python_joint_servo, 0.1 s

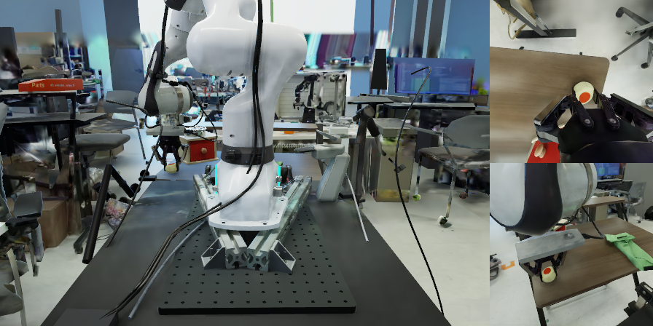R joints 26 48 4 -104 -8 152 35, 544 316 19, 0 -1 -100, -3 100 -1, 38. Camera -781 -27 413, 96 4 -27, 4 -100 0
arm.servo_j([0.449, 0.836, 0.067, -1.822, -0.145, 2.652, 0.604])
arm.gripper.move(0.038)

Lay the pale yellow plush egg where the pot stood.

arm.servo_j([0.446, 0.832, 0.072, -1.828, -0.145, 2.655, 0.602])
arm.gripper.move(0.000)
